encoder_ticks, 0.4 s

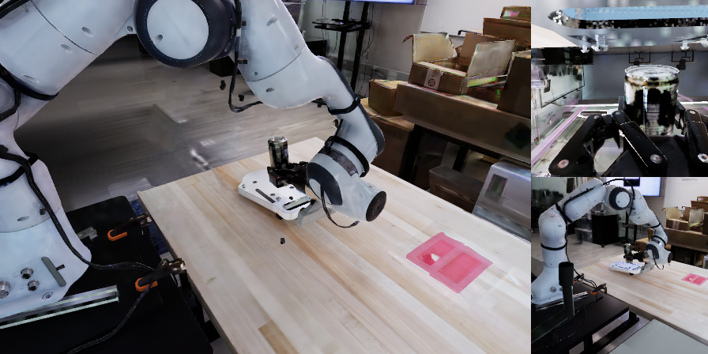R joints -26 55 4 -94 63 91 -153, 574 27 109, 1 98 -19, -100 1 1, 54. Camera 89 -610 560, 49 70 -52, 82 -57 0
1749,2670,2098,973,2763,3084,311,54

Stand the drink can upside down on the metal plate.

1739,2680,2107,983,2756,3086,308,14
